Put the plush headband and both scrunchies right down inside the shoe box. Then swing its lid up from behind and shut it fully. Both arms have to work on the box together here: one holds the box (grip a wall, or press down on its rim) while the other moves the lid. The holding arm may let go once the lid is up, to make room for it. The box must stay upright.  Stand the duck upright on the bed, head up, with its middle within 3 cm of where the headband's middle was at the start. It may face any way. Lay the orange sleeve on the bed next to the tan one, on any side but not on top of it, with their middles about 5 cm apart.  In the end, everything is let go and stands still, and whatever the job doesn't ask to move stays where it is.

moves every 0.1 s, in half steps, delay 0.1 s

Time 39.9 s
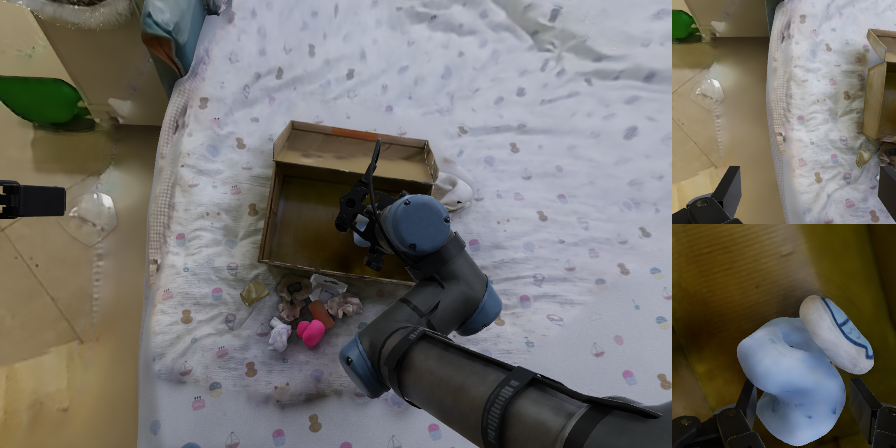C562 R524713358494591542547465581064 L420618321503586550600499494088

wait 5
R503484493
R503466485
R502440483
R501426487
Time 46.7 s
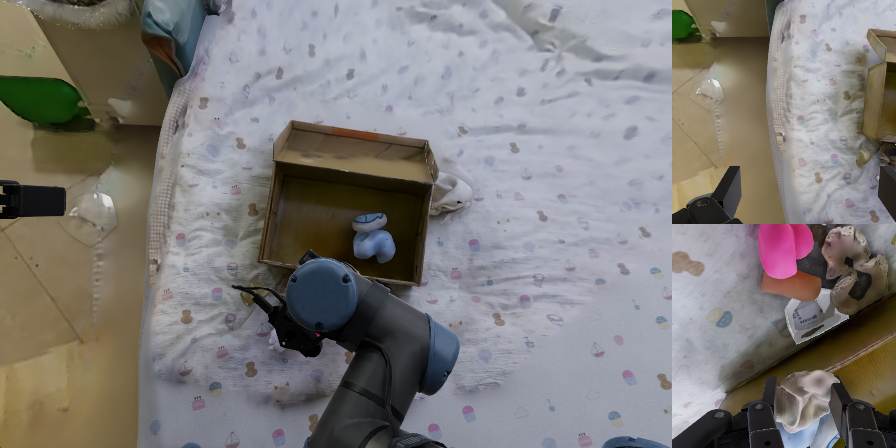C562 R505699329510591539431478569036 L420618321503586550600499494088

R494476520508540506490
R493478524508540506490
R495478524507540504490
R496478526507540504490
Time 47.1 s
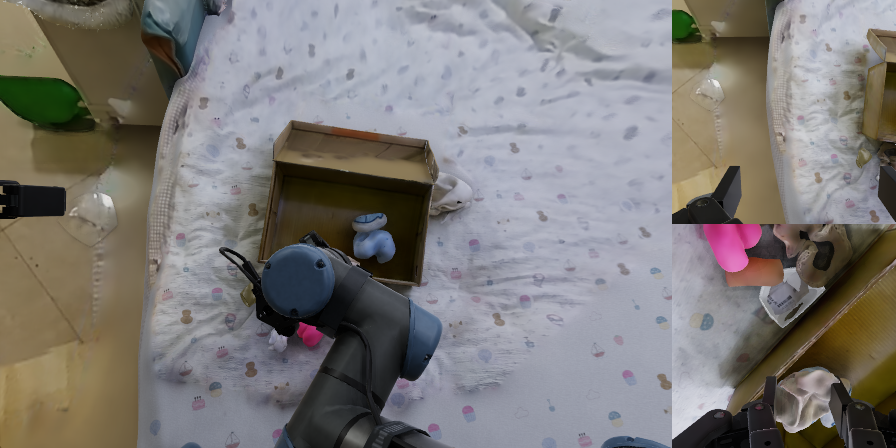C562 R504695333517590540452472583036 L420618321503586550600499494088

R495478524507540504490
R496480526508540506490
R496478526508540506490
R496478526508542506490
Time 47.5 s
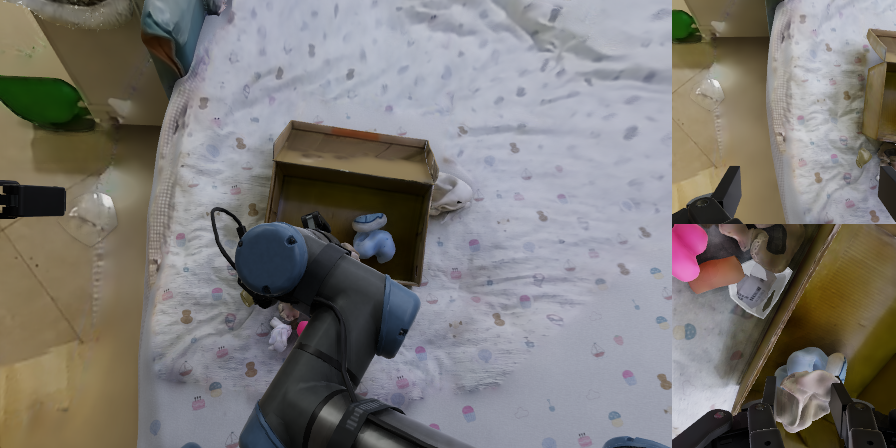C562 R503690337524589539476466591036 L420618321503586550600499494088

R495478524507542504490
R495480524509540504490
R496478526509540504490
R498488517505524503490
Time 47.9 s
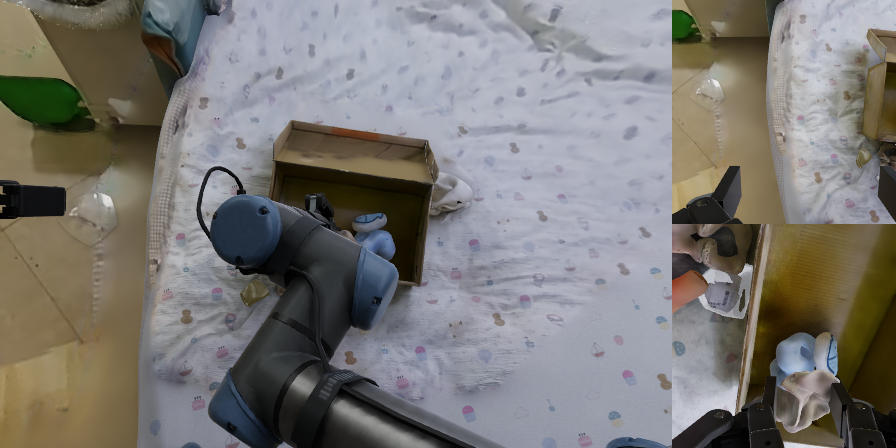C562 R502686342531588537501461592036 L420618321503586550600499494088

R499496506500510502490
R500502500
hold
hold
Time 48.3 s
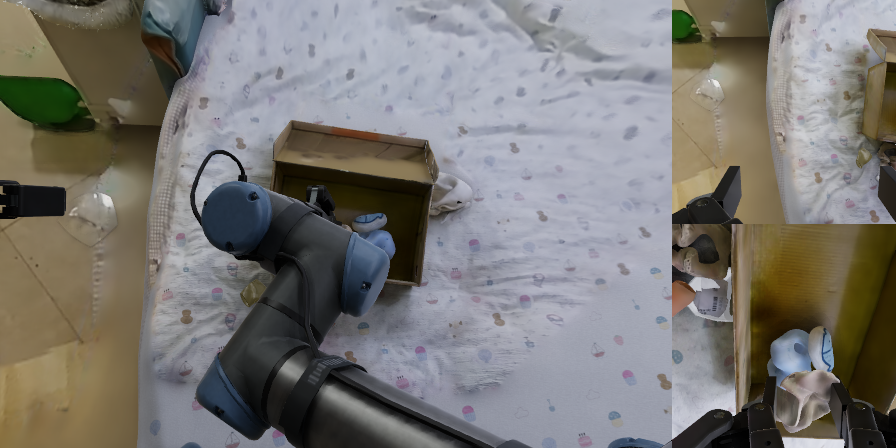C562 R502686343532588536505460592036 L420618321503586550600499494088

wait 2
R495514512502506500490
R483550541505520503490
R473596578507538504490
R474630599510548506490
R483636592510548506490
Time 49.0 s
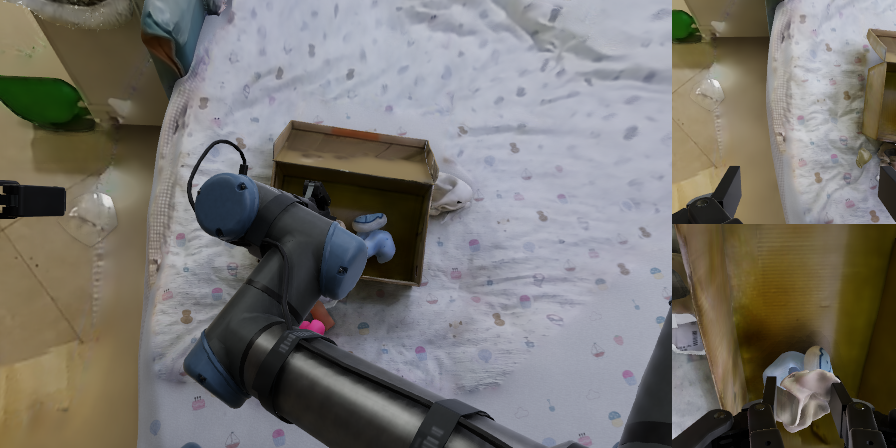C562 R498700354537587533524457587036 L420618321503586550600499494088

R494604563507534504490
R499552531502516501490
R500514508
hold
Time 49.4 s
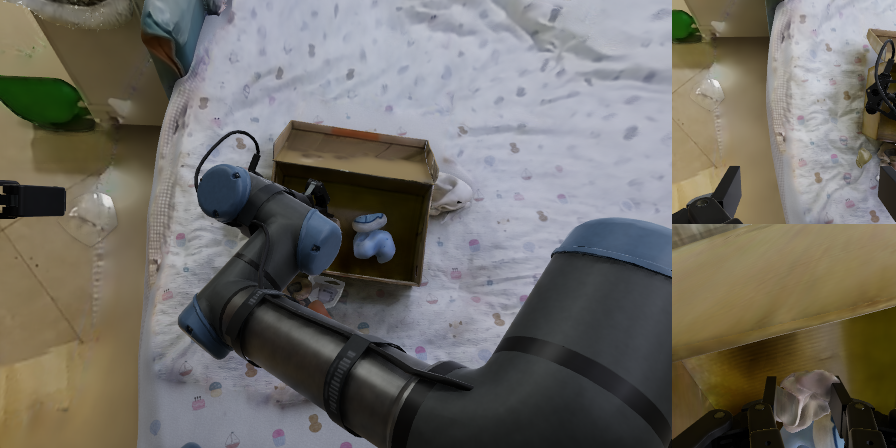C562 R497713363540587530537455581036 L420618321503586550600499494088

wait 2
R502508500
R504514501502500501490
R505516503
R505514503
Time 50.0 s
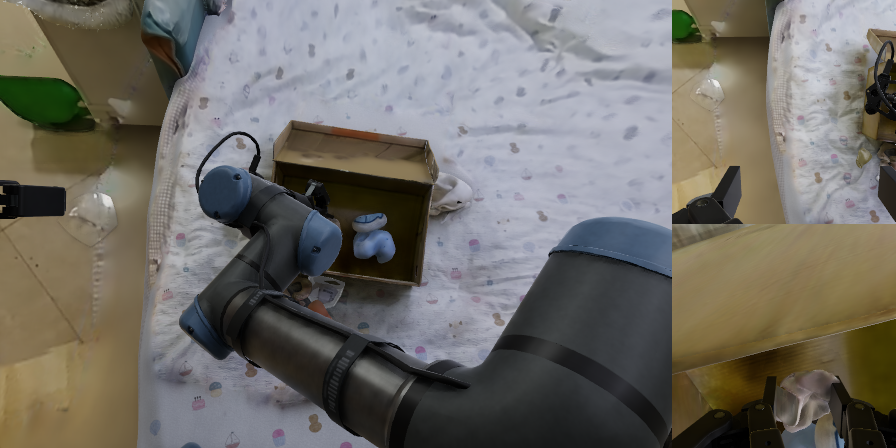C562 R498715363539587530538455581036 L420618321503586550600499494088

R502508501500500500520
R502504500500500500520
R502502500500500500520
R500502500500500500513
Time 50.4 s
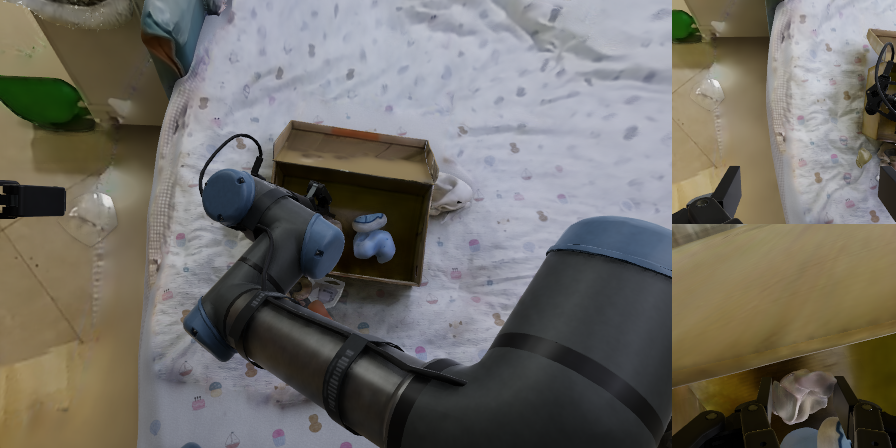C562 R498716363539587530538455581055 L420618321503586550600499494088

hold
hold
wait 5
R492480494
R485458487
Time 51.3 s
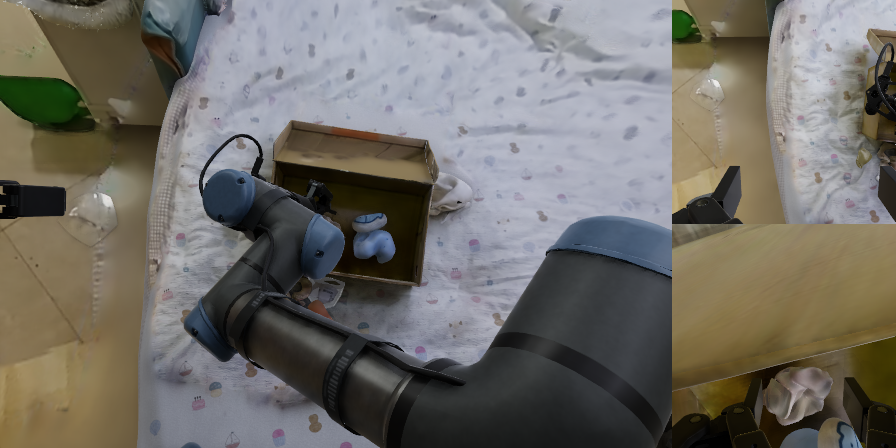C562 R498716363539587530538455581056 L420618321503586550600499494088

R484418483
R489394486
R495388462498508509479
R497398437496514517479
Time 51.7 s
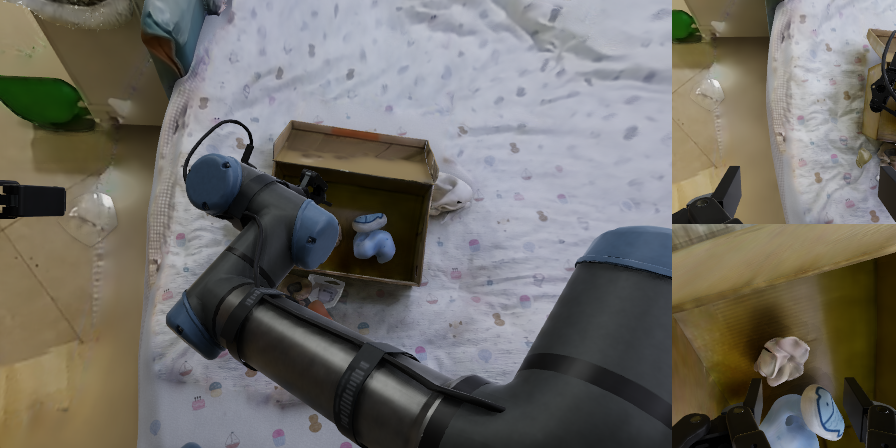C562 R496699359539587530539455581055 L420618321503586550600499494088

R501416426496520526481
R502432432498522527500
R503448442499524531500
R502454448502524534500
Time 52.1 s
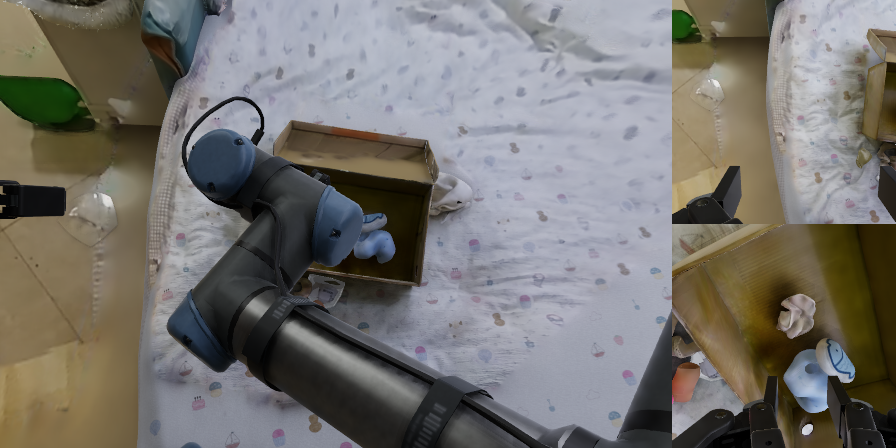C562 R496686346527594523557465575035 L420618321503586550600499494088

R501472471501514522500
R503488487502506510500
hold
hold
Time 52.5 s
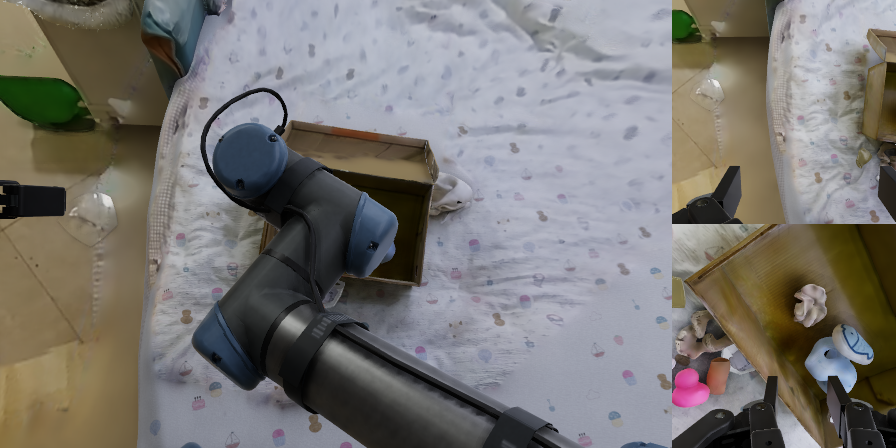C562 R496683343519596523564471571035 L420618321503586550600499494088

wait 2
R500502498500502502500
R496518493502506508500
R492538485502512516500
R492554475504518524500
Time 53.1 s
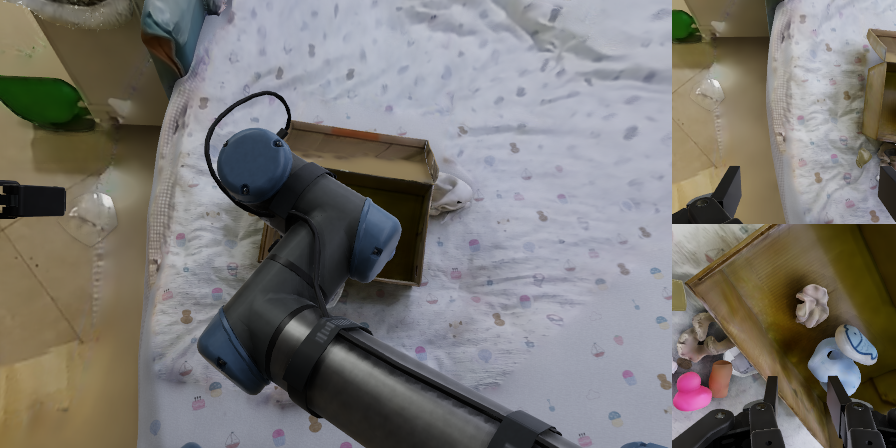C562 R496685341515596523568473568035 L420618321503586550600499494088

R492564467505522530500
R497568460504526534500
R499568453503526538500
R505560450503526538500
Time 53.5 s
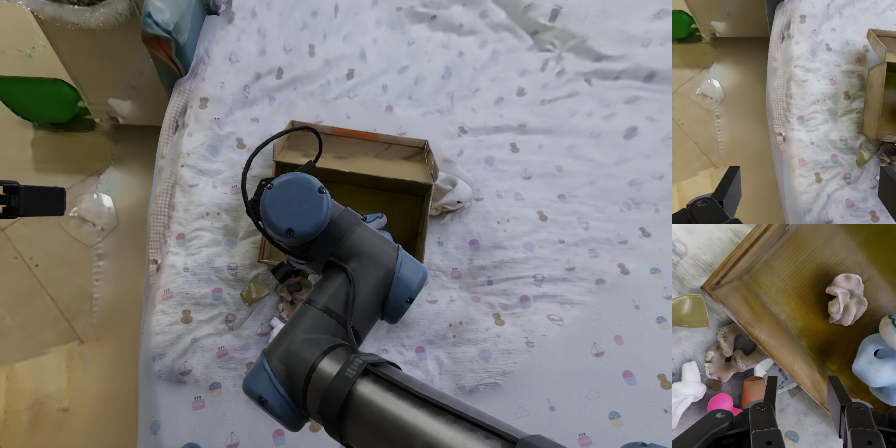C562 R495698334498597524582487556035 L420618321503586550600499494088

R508552449502524536500
R511542450500522533500
R511532452499518529500
R512522462497514523500
